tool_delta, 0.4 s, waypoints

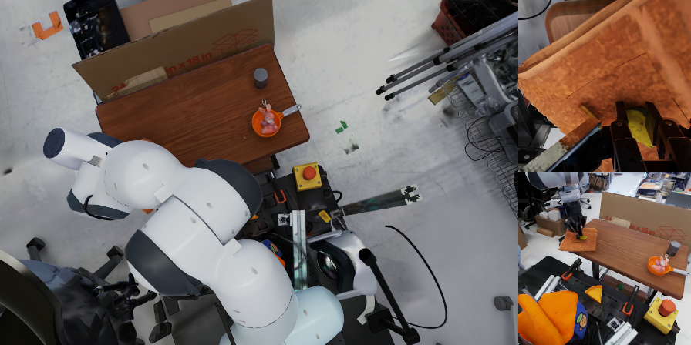R -344 1117 191, 27 96 -3, -28 11 95, 21. Camera 1154, 0 99 17, 100 0 0

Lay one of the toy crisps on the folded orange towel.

R498497494501499500480
